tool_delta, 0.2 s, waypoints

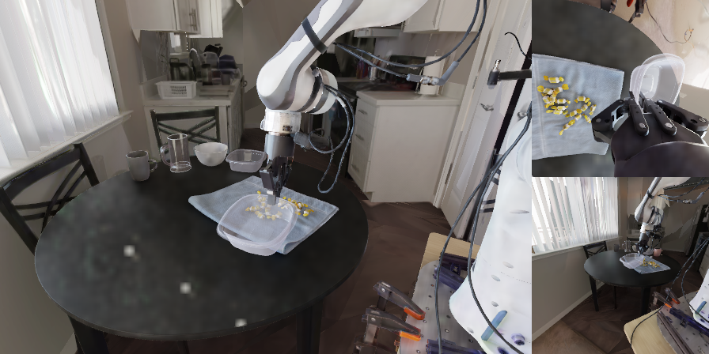R 19 353 652, -10 97 -23, -48 -25 -84, 16. Camera 509, 0 41 91, 100 0 0

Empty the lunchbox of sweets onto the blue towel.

R503533564472498499484
